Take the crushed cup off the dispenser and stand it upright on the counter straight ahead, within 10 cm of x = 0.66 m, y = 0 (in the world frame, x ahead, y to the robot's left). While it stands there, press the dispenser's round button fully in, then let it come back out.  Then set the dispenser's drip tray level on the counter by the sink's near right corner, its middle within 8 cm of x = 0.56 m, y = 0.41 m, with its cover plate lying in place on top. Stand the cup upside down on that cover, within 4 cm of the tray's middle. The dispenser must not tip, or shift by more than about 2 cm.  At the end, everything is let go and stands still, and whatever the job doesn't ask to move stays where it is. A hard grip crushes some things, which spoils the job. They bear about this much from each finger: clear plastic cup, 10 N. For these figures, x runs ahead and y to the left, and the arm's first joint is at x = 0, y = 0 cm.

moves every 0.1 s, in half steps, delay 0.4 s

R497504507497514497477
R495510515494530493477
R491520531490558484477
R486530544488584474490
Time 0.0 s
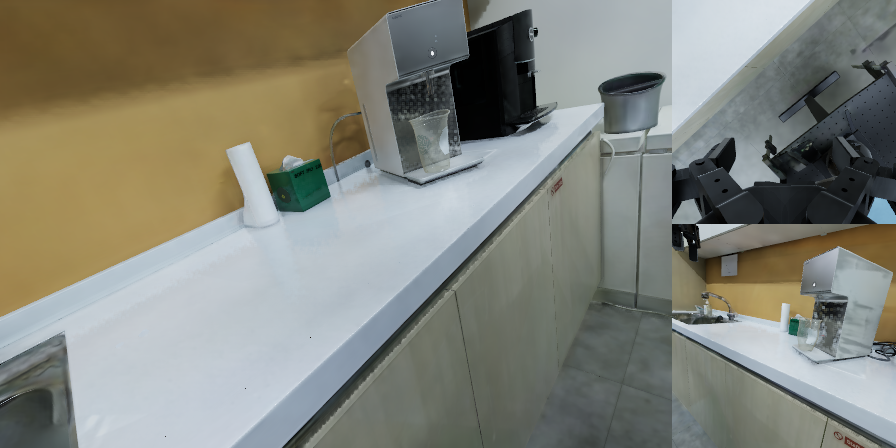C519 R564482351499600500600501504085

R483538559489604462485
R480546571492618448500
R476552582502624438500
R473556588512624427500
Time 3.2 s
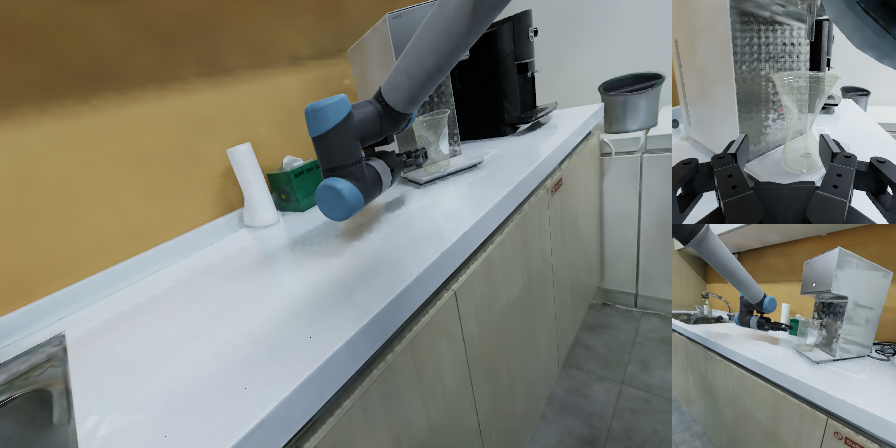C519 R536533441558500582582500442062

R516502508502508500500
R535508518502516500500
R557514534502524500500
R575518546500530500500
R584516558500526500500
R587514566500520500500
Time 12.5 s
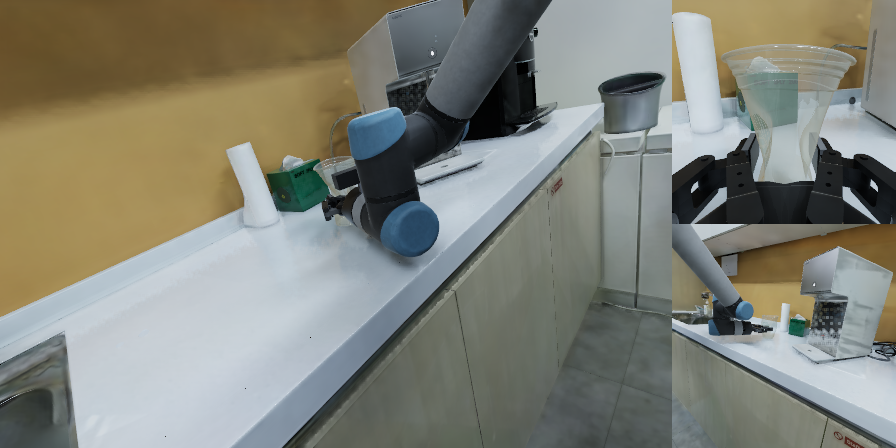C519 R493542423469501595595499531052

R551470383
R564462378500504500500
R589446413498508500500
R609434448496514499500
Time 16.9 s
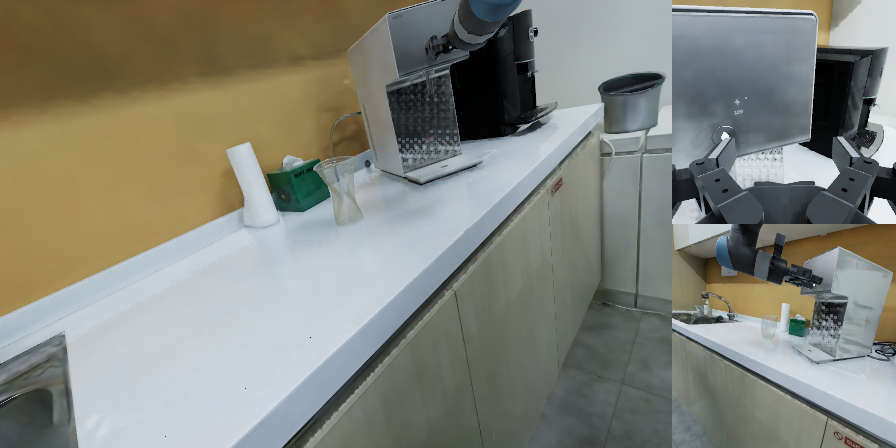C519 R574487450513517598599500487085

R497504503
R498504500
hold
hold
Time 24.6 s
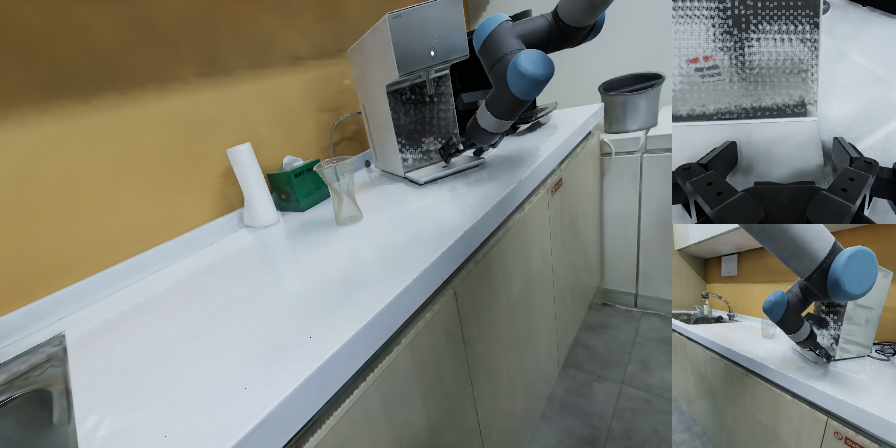C519 R571552466473561575596513524085

R408492441502448500500
R411494437502446500500
R415494434502446500500
R420496428500444500500
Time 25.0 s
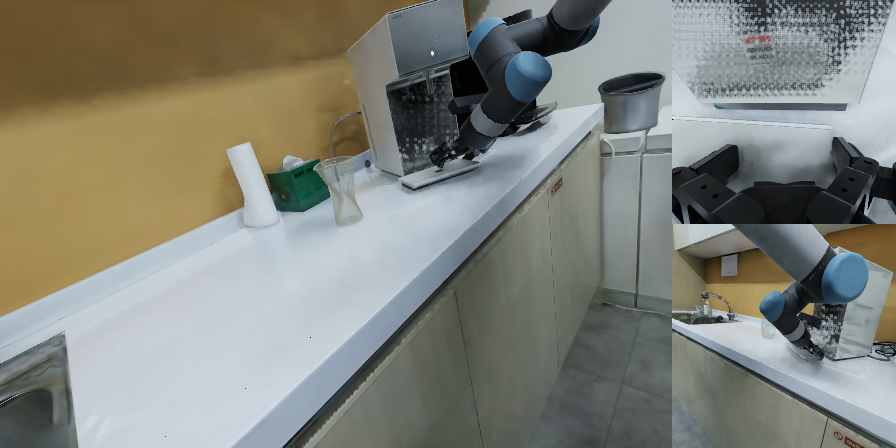C519 R562553461464561570592513537085

R423496426500444500500
R428494422500448500500
R434494419500452498500
R443494415500462498500
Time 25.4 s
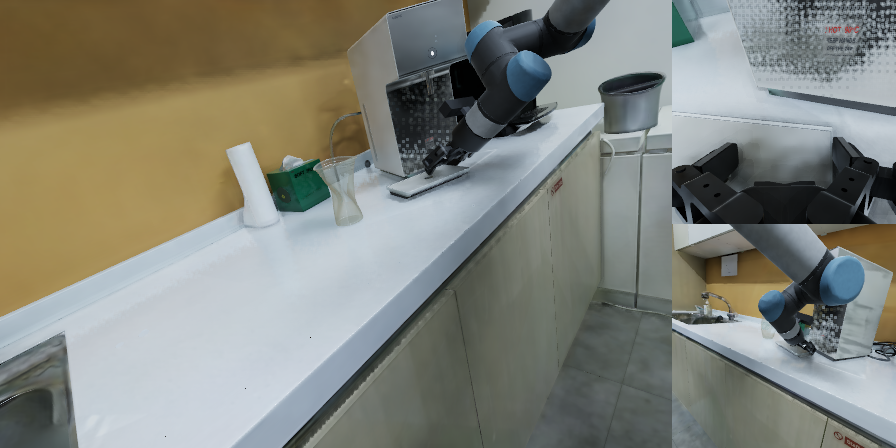C519 R552552454449561561582512556085

R450494411498470499500
R457496405498482499500
R463494402497490497500
R466494397
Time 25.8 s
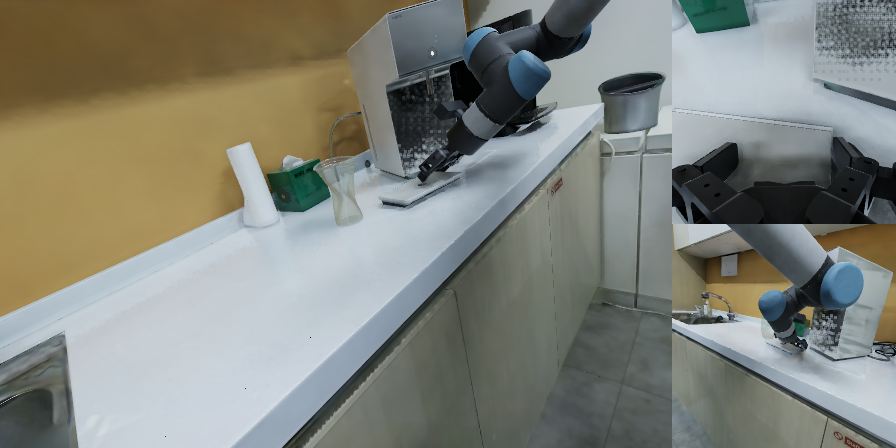C519 R543552445438562548568512572085

R467494395499500496500
R467494393499504496500
R465494393499508496500
R461494396499510496500
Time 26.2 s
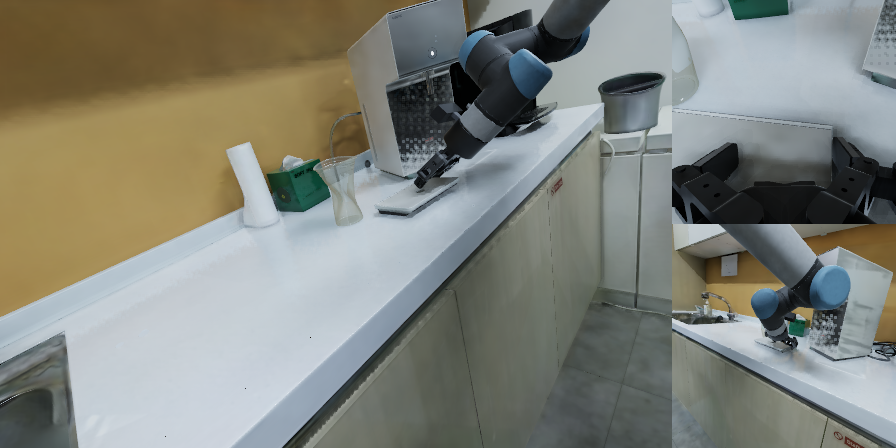C519 R538553434434563541561513578085

R460494399497512497500
R451494396497512497500
R442494392497514495500
R433494388497514495500
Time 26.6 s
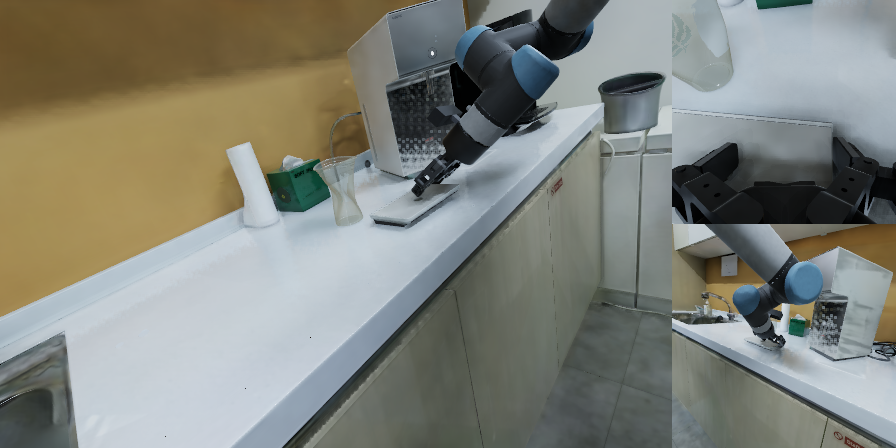C519 R534553421436565541562513577085

R426494388497514495500
R420494387497514497500
R417494390499512496500
R408494390500510498500
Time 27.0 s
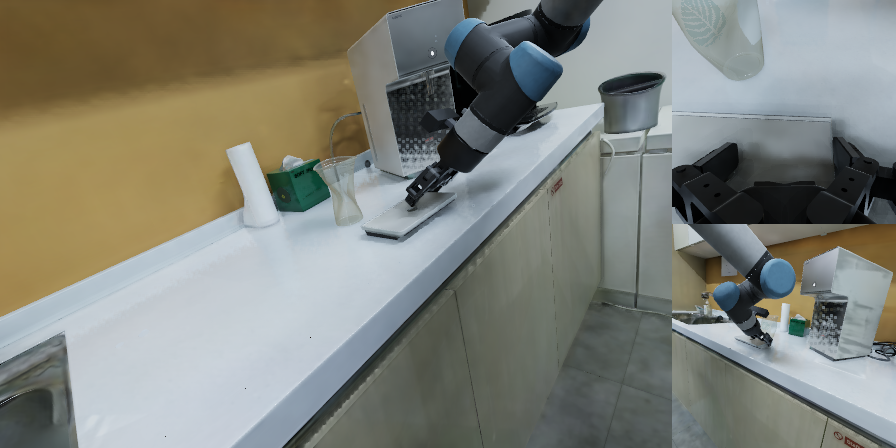C519 R528553408439567543566513574085

R403494391500508498500
R394494391
R389494393
R385492394
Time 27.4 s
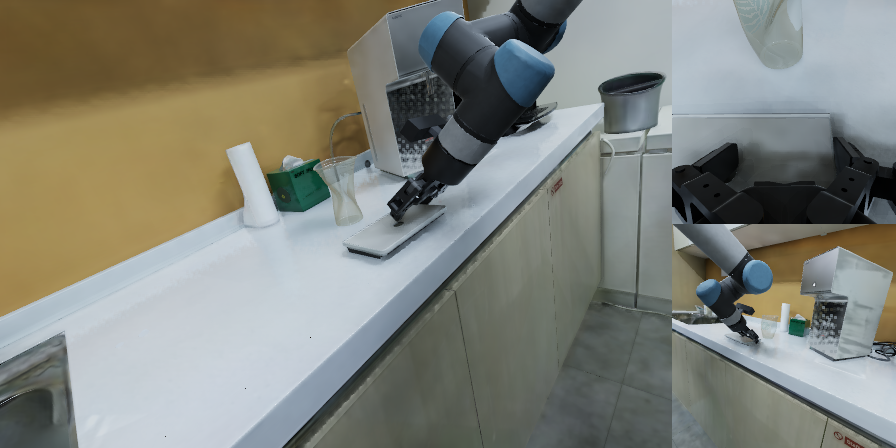C519 R518553395443569545570513570085

R383494396
R383494396
R383494396
R381494396
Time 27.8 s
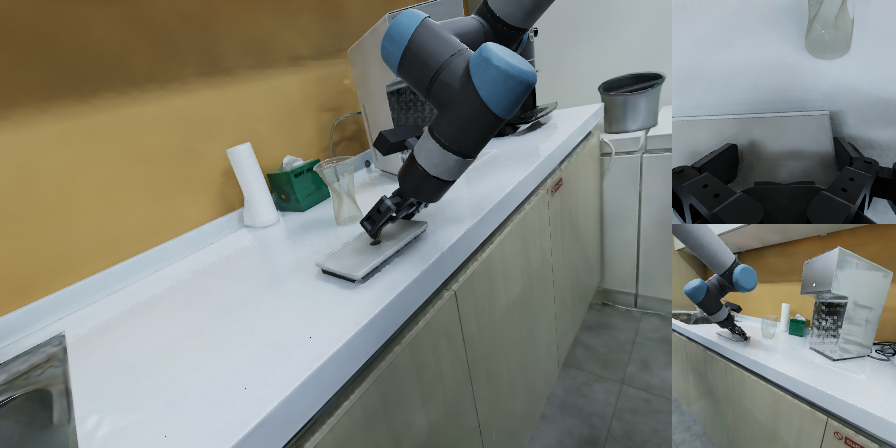C519 R506553382445570546572512568085

R381496396
R381496396
R381496396
R383496396
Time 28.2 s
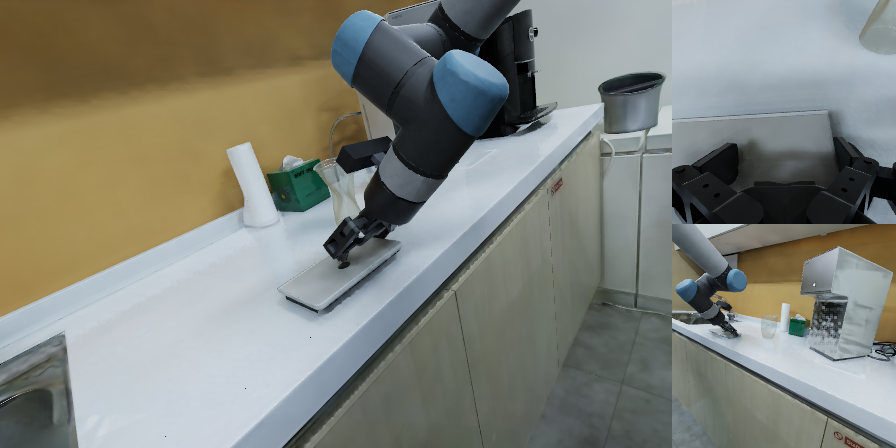C519 R492553369445570546573512568085

R383496396
R386496397
R388496401
R401496412
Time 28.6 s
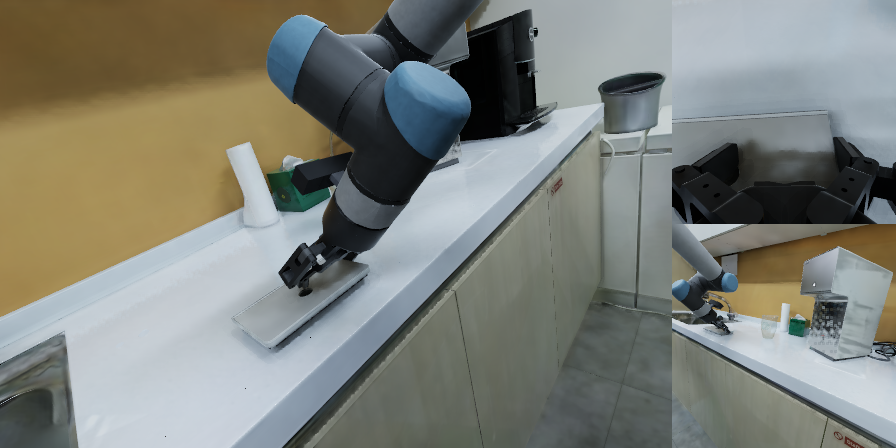C519 R478553357445570546573512568085

R414496424
R438496447
R461496466
R477496481
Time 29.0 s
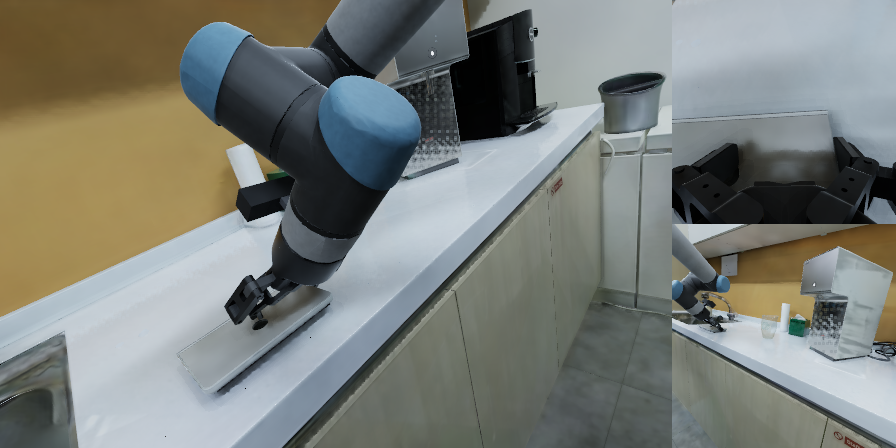C519 R465553345445570546573512568085

R488496491
R493496496
R496496499
R498496500
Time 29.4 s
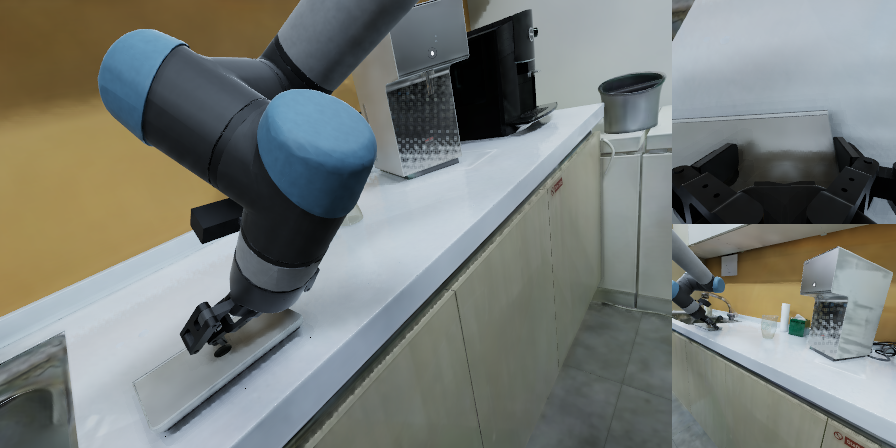C519 R457553338445569547573512568085

hold
hold
hold
hold
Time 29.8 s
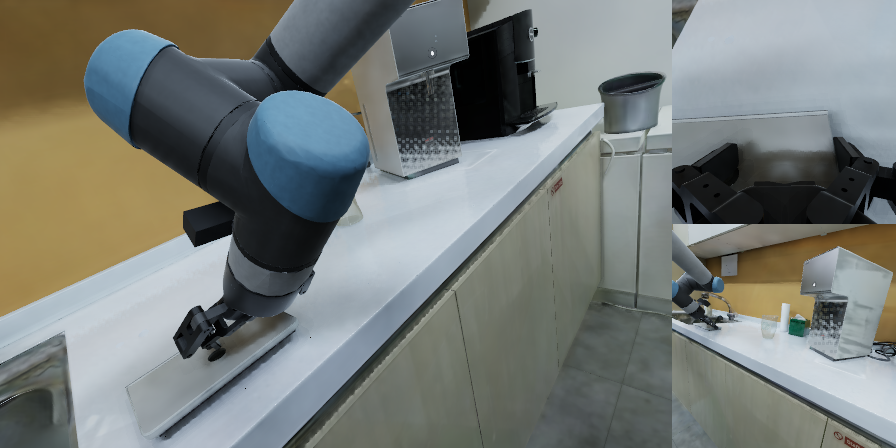C519 R456553337445569547573512568085

R502480501
R503460503
R509438510502502501500
R515422519505504503500
R531430544514508507478
R548442565521514510478
R572460598534520515478
R593476624543526517490
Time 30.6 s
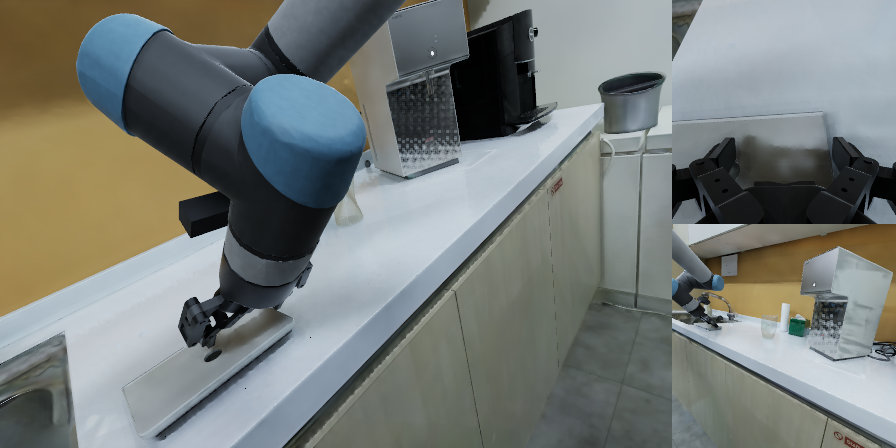C519 R456550337445569547573512568085

R610484645550532519485
R621490657554536522500
R627492663557538524500
R631492666559538523500
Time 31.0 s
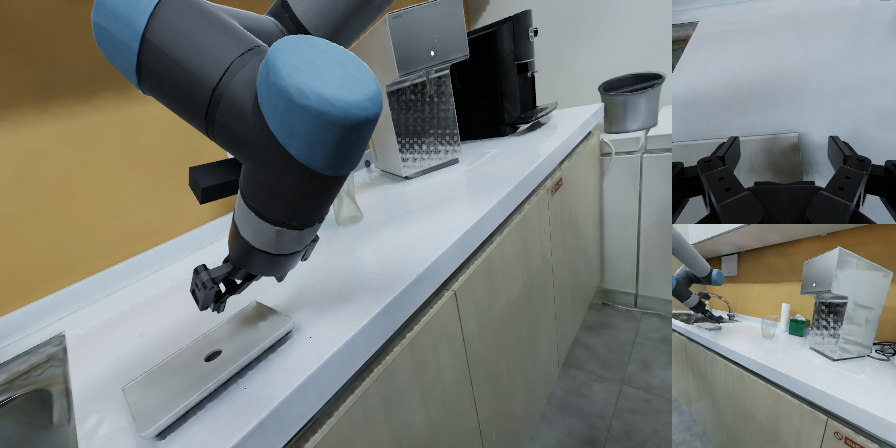C519 R461543344445563554575509565070

R633492666559538523500
R635492665559538523500
R630492659556536522500
R623492650552534521500
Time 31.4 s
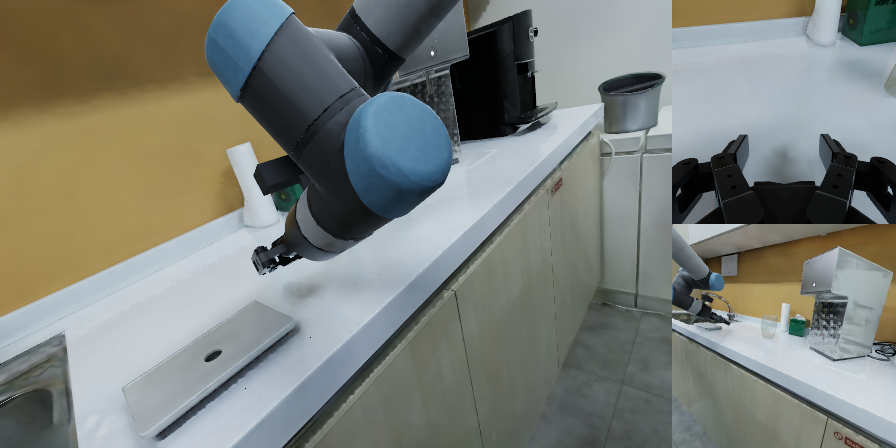C519 R474542362449545574583503556063

R605492625545530518500
R588494603536524514500
R564498569525518511500
R541500542515512505500
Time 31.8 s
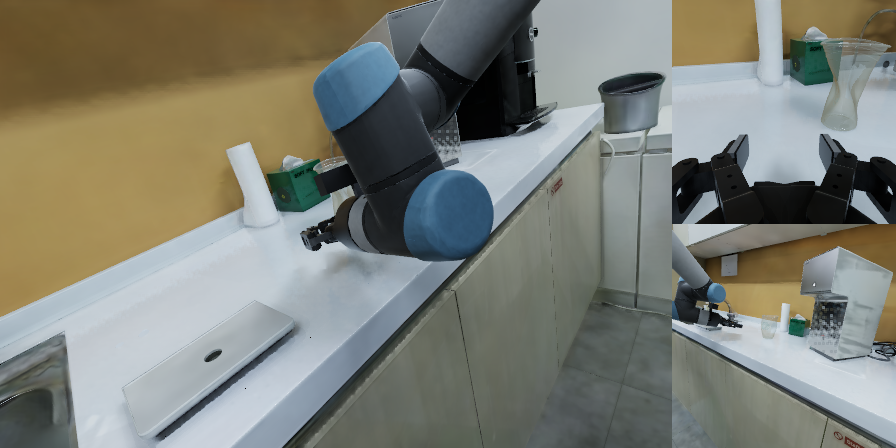C519 R489541382458520589590500543062

R524502523509506502500
R515502511
R510502506
R507504504
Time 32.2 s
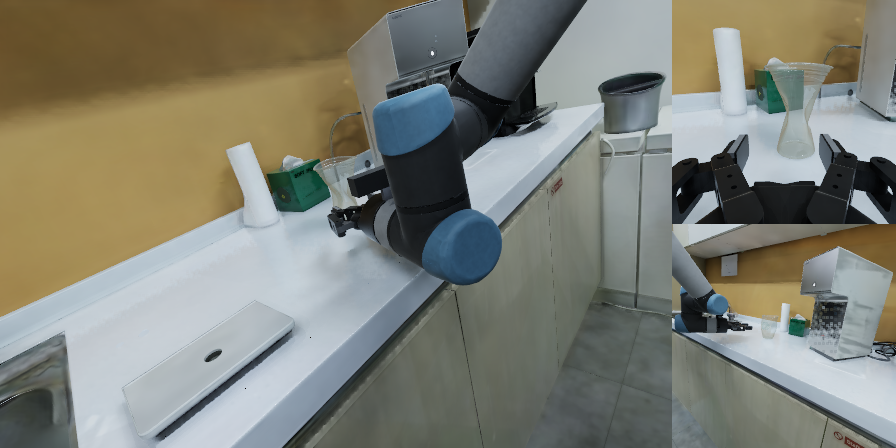C519 R499540394467503594594500533062

R505504503
hold
hold
hold
